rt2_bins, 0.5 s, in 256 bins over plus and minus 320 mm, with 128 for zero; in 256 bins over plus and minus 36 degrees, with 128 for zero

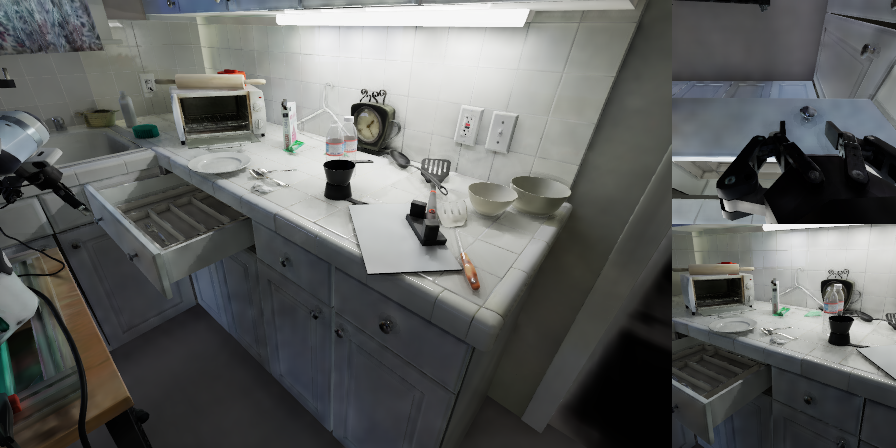R 231 450 -81, 41 0 -91, -3 100 -2, 59. Camera 133 -776 419, 62 60 -51, 70 -71 1

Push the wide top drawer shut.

0 132 128 117 128 127 128 84
